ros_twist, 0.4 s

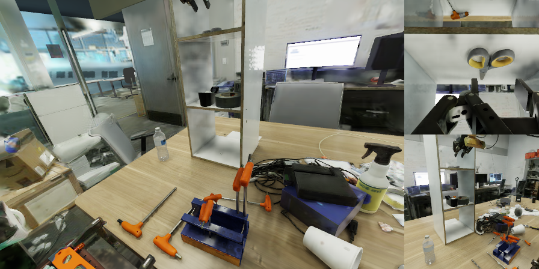R 752 61 697, 75 1 -66, -2 100 0, 50. Camera 126 -340 534, 73 53 -43, 55 -83 -9

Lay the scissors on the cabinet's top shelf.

twist: {linear: {x: 0.000, y: -0.001, z: 0.002}, angular: {x: 0.00, y: 0.00, z: 0.00}}
gripper: {position: 0.050}
